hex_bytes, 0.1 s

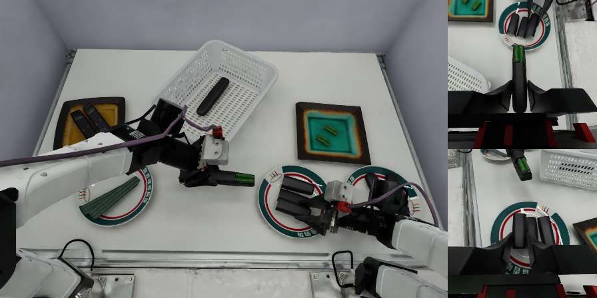R 200 664 181, -89 31 34, 35 -3 94, 33. L -17 600 251, 82 58 -6, -7 0 -100, 35. Camera 707, 1 88 47, 100 -1 0

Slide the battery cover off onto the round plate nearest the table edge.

7E87FF8078047FD808FFF800800800800800800FFF
